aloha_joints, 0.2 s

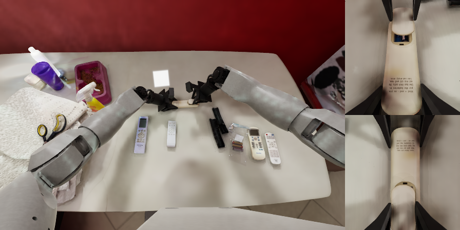R joints -45 -30 70 66 -5 -17 57, 612 -55 48, -4 48 -88, 100 6 -1, 28. L joints 36 28 -61 -55 19 -10 51, 610 43 12, 7 -82 -57, -100 -5 -5, 44. Torso joints -178. Base. Head 0 64. Camera 161 58 811, 43 0 -90, 0 -100 0
[0.621, 0.481, -1.071, -0.964, 0.325, -0.172, 0.884, 0.49, -0.789, -0.520, 1.218, 1.153, -0.084, -0.289, 1.001, 0.31, -0.178, 0.000, 0.000, 0.000, 0.000, 1.125]

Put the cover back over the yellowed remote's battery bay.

[0.621, 0.481, -1.071, -0.964, 0.325, -0.172, 0.884, 0.00, -0.789, -0.517, 1.219, 1.149, -0.084, -0.286, 1.000, 0.19, -0.178, 0.000, 0.000, 0.000, 0.000, 1.127]
